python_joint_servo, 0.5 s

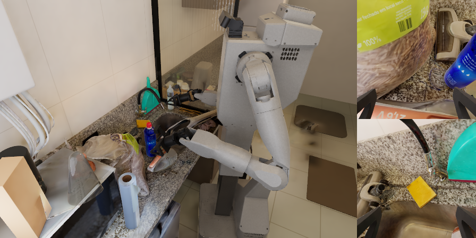R joints 29 7 -8 127 -15 -28 3, 452 -256 446, 95 -1 -32, -11 -95 -31, 89. L joints -22 30 -6 -127 35 43 -14, 469 218 437, 80 -20 -57, -21 -98 4, 89. Camera 261 1120 1244, 7 -82 -56, -100 -9 0
right.servo_j([0.506, 0.120, -0.142, 2.209, -0.262, -0.482, 0.049])
right.gripper.move(0.089)
left.servo_j([-0.381, 0.516, -0.099, -2.220, 0.610, 0.746, -0.243])
left.gripper.move(0.089)

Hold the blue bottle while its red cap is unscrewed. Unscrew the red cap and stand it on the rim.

left.servo_j([-0.146, 0.855, -0.261, -2.052, 0.622, 0.537, 0.289])
left.gripper.move(0.080)
